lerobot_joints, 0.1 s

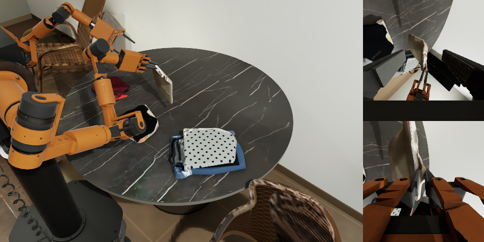R joints 149 -103 -133 -86 -12 95 -40, 614 -30 331, 87 -5 -49, 49 -14 86, 9. L joints -123 -71 130 -116 -37 71 -126, 606 140 344, 52 -62 -58, 71 -6 71, 70. Camera -84 -955 1053, 50 54 -68, 73 -68 0
{"right_j1.pos": 149.0, "right_j2.pos": -102.8, "right_j3.pos": -132.6, "right_j4.pos": -85.7, "right_j5.pos": -12.2, "right_j6.pos": 95.4, "right_j7.pos": -39.8, "right_grip.pos": 12, "left_j1.pos": -123.1, "left_j2.pos": -71.0, "left_j3.pos": 130.2, "left_j4.pos": -116.4, "left_j5.pos": -37.0, "left_j6.pos": 70.6, "left_j7.pos": -126.2, "left_grip.pos": 97}

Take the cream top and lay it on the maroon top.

{"right_j1.pos": 149.1, "right_j2.pos": -102.9, "right_j3.pos": -132.7, "right_j4.pos": -85.4, "right_j5.pos": -11.6, "right_j6.pos": 94.7, "right_j7.pos": -40.1, "right_grip.pos": 0, "left_j1.pos": -123.4, "left_j2.pos": -70.3, "left_j3.pos": 131.0, "left_j4.pos": -116.4, "left_j5.pos": -37.0, "left_j6.pos": 69.8, "left_j7.pos": -126.7, "left_grip.pos": 100}
